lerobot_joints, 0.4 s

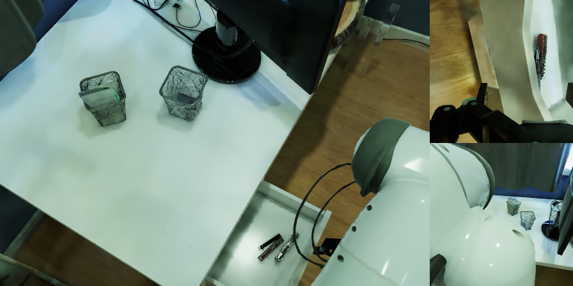R joints -30 64 -10 -118 72 133 -74, 300 -167 -145, 13 61 -78, 52 63 58, 88. Camera 38 96 1051, 44 3 -90, 7 -100 0
{"j1.pos": -30.2, "j2.pos": 63.6, "j3.pos": -10.1, "j4.pos": -118.1, "j5.pos": 71.9, "j6.pos": 133.2, "j7.pos": -74.1, "grip.pos": 100}

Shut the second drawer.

{"j1.pos": -43.4, "j2.pos": 80.6, "j3.pos": -8.3, "j4.pos": -101.4, "j5.pos": 72.7, "j6.pos": 124.0, "j7.pos": -90.6, "grip.pos": 100}
